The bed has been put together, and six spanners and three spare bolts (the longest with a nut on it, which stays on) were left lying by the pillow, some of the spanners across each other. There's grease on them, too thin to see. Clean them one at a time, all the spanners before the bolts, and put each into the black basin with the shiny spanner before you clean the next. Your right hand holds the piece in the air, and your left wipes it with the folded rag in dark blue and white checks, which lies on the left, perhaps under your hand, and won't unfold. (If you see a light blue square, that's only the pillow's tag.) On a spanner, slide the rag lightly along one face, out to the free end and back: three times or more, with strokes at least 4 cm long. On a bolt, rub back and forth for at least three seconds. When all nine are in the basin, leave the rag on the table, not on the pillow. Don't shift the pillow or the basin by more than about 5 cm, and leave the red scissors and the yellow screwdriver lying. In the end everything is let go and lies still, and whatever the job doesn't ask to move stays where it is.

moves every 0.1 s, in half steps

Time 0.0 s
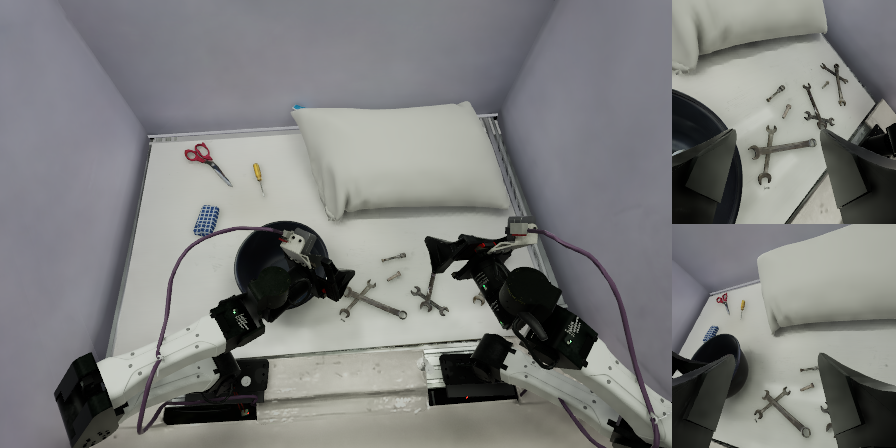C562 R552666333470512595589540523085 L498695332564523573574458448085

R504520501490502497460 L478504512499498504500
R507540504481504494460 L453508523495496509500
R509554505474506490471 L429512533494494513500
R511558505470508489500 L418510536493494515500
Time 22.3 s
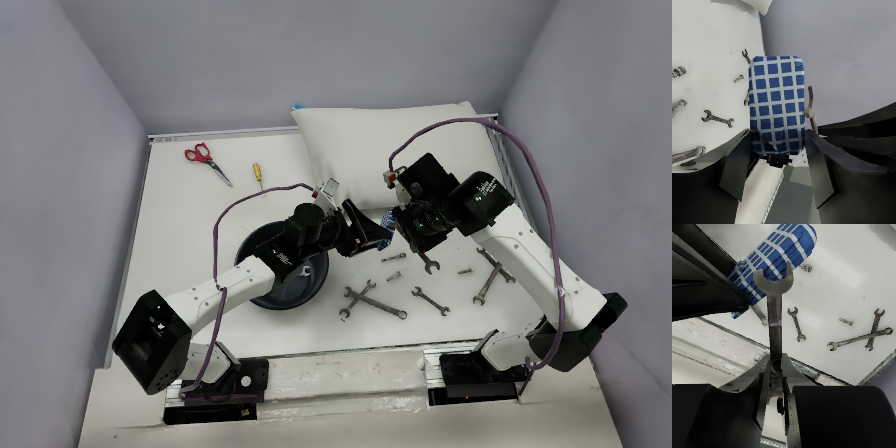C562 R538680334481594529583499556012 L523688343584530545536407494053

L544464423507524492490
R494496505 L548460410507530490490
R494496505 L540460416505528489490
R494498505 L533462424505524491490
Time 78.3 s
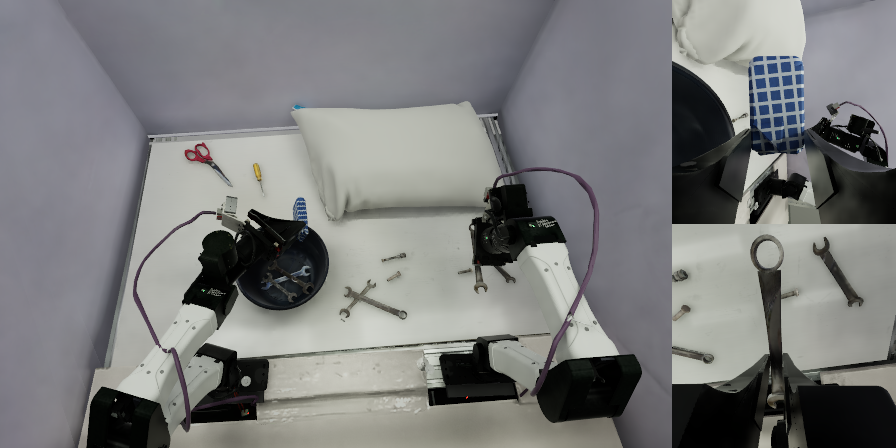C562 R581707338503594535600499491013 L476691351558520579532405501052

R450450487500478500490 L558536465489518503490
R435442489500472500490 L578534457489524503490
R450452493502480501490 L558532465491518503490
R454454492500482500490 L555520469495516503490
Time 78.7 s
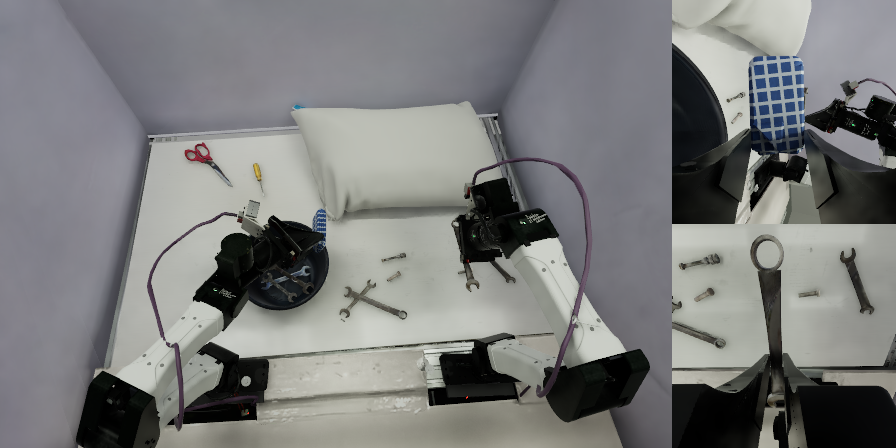C562 R571701338497593535600500507013 L486694345567524570533406501052

R453454488501482498490 L561510470498516499490
R438444490501474498490 L577508465498522499490
R452452492502480501490 L561504472498518499490
R457454491500484500490 L558494476502516499490
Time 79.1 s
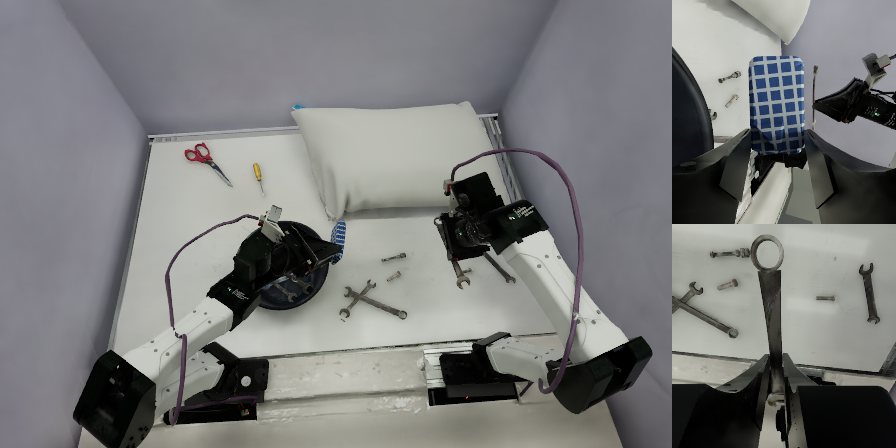C562 R562696337493593535598500521013 L496698340574527562534406500052

R455454489501482498490 L564484475505518497490
R438446490501474498490 L583484469505524497490
R453454490502480501490 L564488473503518497490
R459454492500482500490 L561486477503518497490
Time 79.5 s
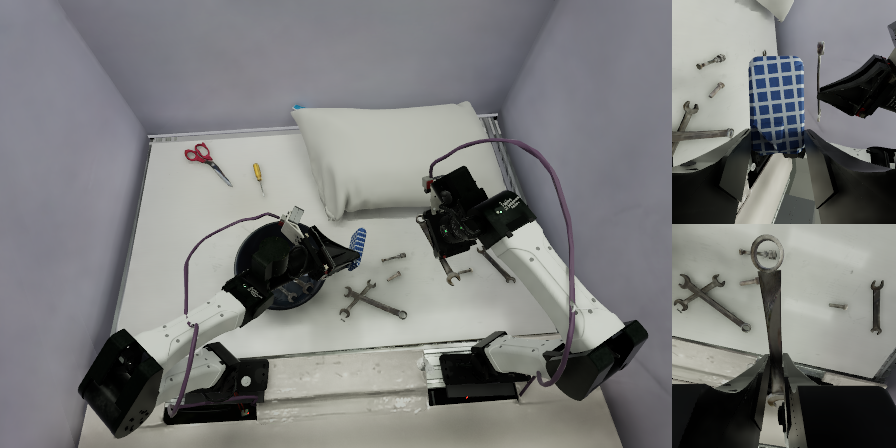C562 R554691337488593533594500534013 L506697336580527554534406496052

R457454489501480498490 L564482473503518497490
R441444488501472498490 L583480469503524497490
R453454488502478501490 L565484472503520497490
R464458487501480498490 L559484476503518497490
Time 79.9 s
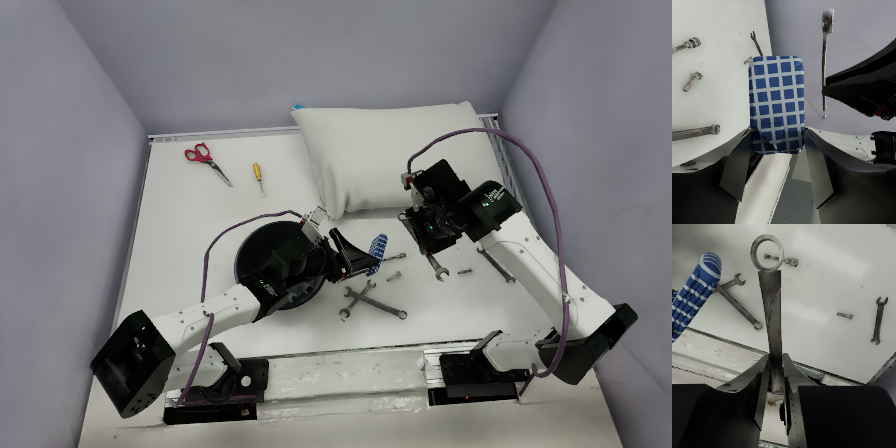C562 R545686336484594532589500545013 L517696332585526545533406492052

R471462487501482498490 L555482477503518497490
R464458487501480498490 L562478475501520496490
R464462487502480501490 L559480472501520496490
R479466487500484500490 L543484475501516498490
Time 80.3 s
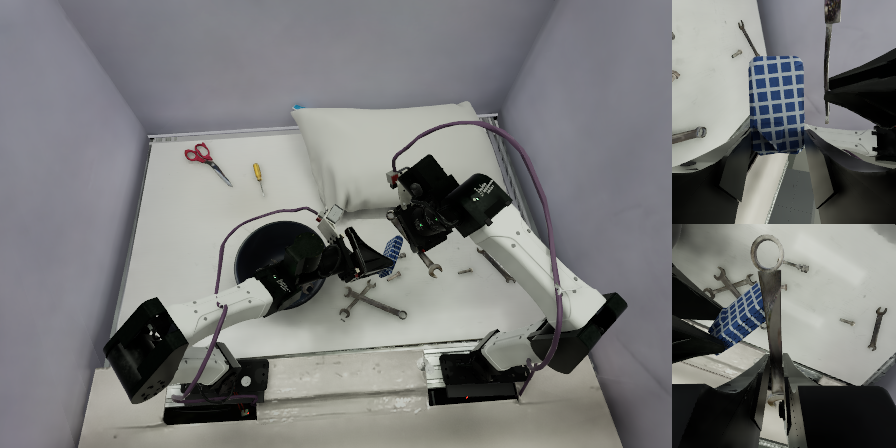C562 R539683336482594530586500552013 L524695331588526540532406489052

R491474489500490500490 L534486477501514498490
R497478489500494500490 L531486480501514498490
R502482488 L529490480500514500490
R502482488 L527494479500514500490
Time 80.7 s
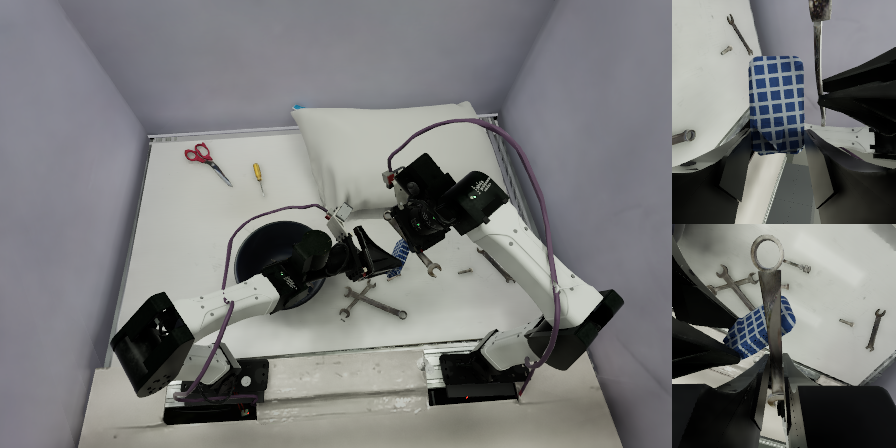C562 R538682336482594529584499554013 L529692330590524536531406487052

R500482492 L523496478500512500490
R500482492 L521498477498512501490
R500484494 L523496480499512502490
R502490494 L518496482499510502490
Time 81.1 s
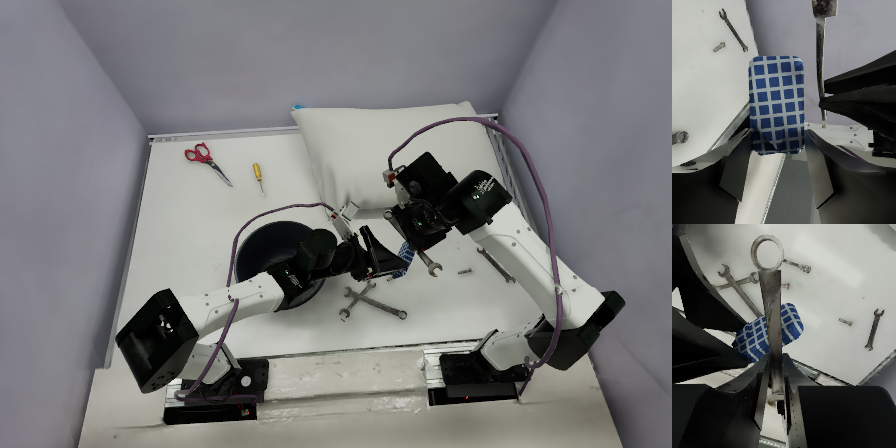C562 R538680335481594530584499555013 L531691329591523534529405486052

R502494494 L512500483499510502490
R501498496 L506508481497508503490
L505510483497508503490
L505510485497506503490
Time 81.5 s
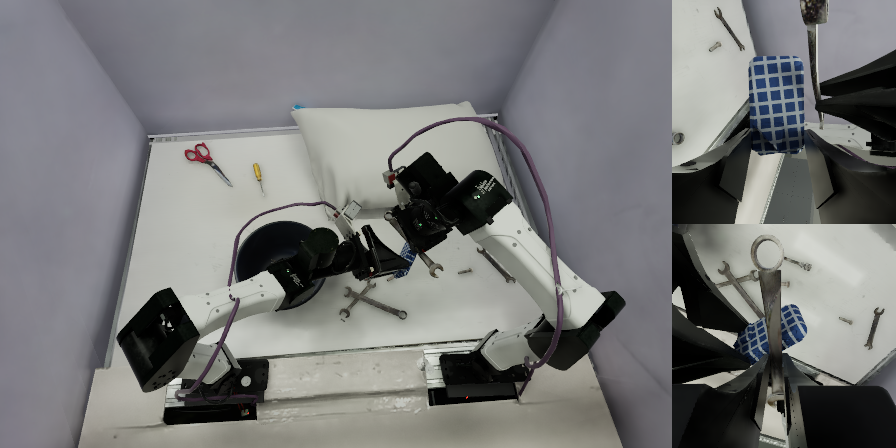C562 R538680335482594529583499555013 L532690329592523533529405486052

L505510485497506503490
L504508487499506504490
L503506489
L502504494
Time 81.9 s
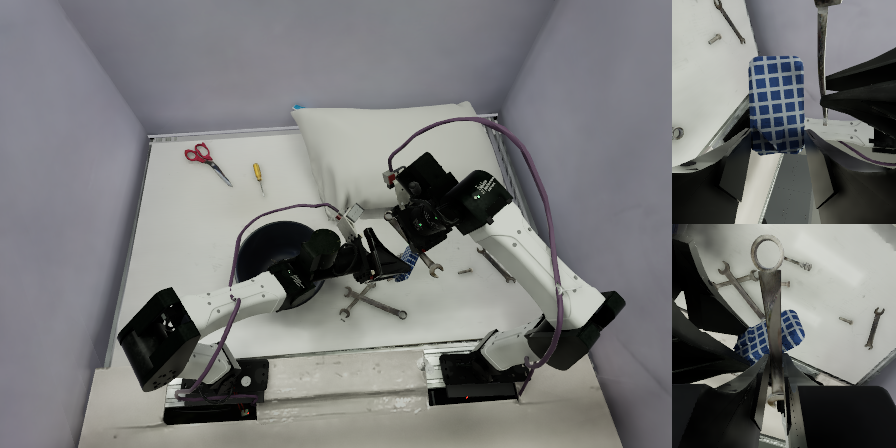C562 R538680335482594529583499555013 L532692327592525530530406486052

hold
hold
hold
hold
